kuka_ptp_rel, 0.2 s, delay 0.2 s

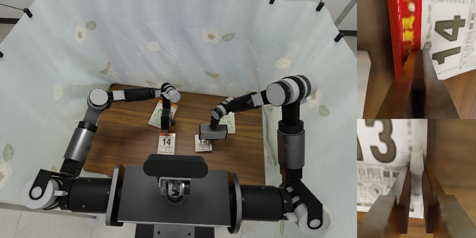R joints -135 -102 -65 109 -18 33 39, 349 -181 37, -10 -4 -99, 5 -100 4, 8. L joints -7 101 24 -62 -134 84 29, 396 75 33, -48 1 -88, -88 2 48, 0. Camera -92 -7 1182, 45 1 -89, 4 -100 1

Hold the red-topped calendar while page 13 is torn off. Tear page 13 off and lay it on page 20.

R: PTP_REL {A1 2.03, A2 -0.73, A3 -5.79, A4 0.46, A5 9.42, A6 -0.65, A7 -11.38}
R: GRIP(0.0)
